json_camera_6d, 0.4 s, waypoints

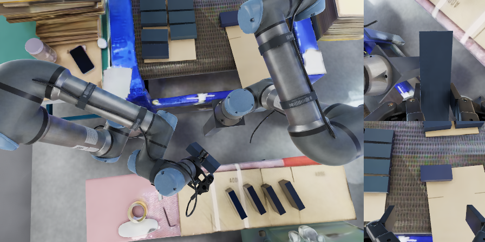R 274 -499 715, -5 -31 95, 99 -11 1, 87. L 84 164 812, 41 -3 91, -58 76 28, 35. Camera 1171, 0 -17 -98
{"right": {"position": [0.274, -0.499, 0.715], "rotation": [-0.103, -0.943, -0.316, 0.994, -0.112, 0.010], "gripper": 0.087}, "left": {"position": [0.084, 0.164, 0.812], "rotation": [0.706, 0.644, -0.294, -0.580, 0.764, 0.282], "gripper": 0.035}}

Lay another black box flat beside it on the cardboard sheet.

{"right": {"position": [0.274, -0.499, 0.715], "rotation": [-0.103, -0.943, -0.316, 0.994, -0.112, 0.010], "gripper": 0.087}, "left": {"position": [0.041, 0.016, 0.752], "rotation": [0.810, 0.491, -0.322, -0.324, 0.831, 0.453], "gripper": 0.000}}
